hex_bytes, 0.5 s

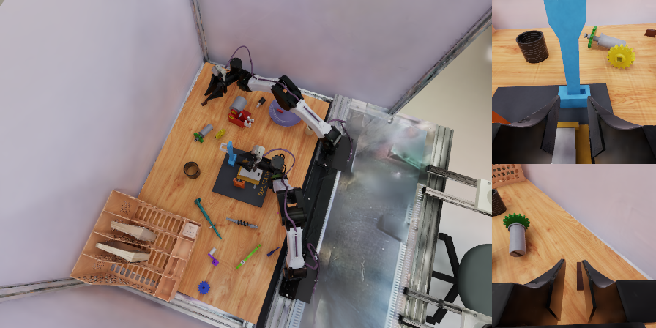R -185 1272 756, -81 0 -58, -58 1 81, 24. L -27 1278 427, -95 0 32, 32 5 95, 34. Camera 1349, 0 95 30, 100 0 0

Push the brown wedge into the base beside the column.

7E480C7FB7F37FF800B6D8008008008008008009A4
